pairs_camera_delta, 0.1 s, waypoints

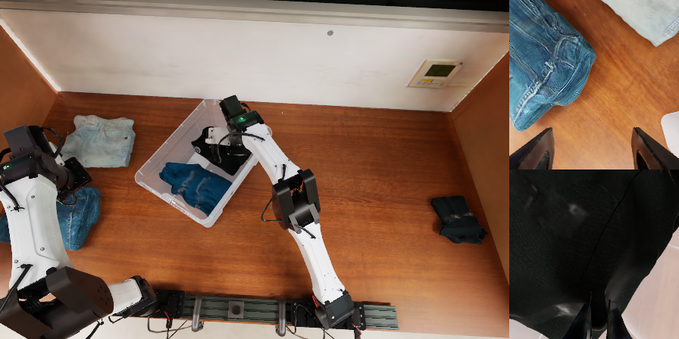R -73 -88 954, -21 12 97, 0 -99 12, 9. L -465 37 715, -29 14 95, 74 -60 31, 50. Camera 893, 2 -45 -89

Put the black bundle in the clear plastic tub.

R: position x=+4 y=+1 z=+8 rotation rx=+0.3 ry=+0.9 rz=+0.3 grip=-9 | L: position x=+0 y=+0 z=+1 rotation rx=+0.4 ry=-0.1 rz=+0.4 grip=-1
